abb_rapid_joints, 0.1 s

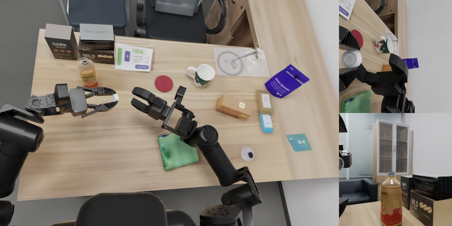R joints -15 -41 24 -111 -137 29 -9, 475 -35 208, 50 86 0, 0 0 -100, 94. L joints -20 32 -15 -120 22 35 -56, 453 21 214, 22 -95 -24, -97 -20 -12, 30. Camera 151 -3 946, 31 -22 -92, -8 -97 21
T_ROB_R: MoveAbsJ [-14.6,-41.5,23.6,-111.1,-137.4,28.6,-9.3], vmax, fine, tool0;
T_ROB_R: g_MoveTo 94.4;
T_ROB_L: MoveAbsJ [-20.0,32.0,-14.8,-120.1,21.8,34.6,-55.8], vmax, fine, tool0;
T_ROB_L: g_MoveTo 29.8;

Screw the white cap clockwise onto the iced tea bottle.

T_ROB_L: MoveAbsJ [-25.9,36.5,-18.3,-124.7,18.8,40.9,-57.8], vmax, fine, tool0;
T_ROB_L: g_MoveTo 0.0;
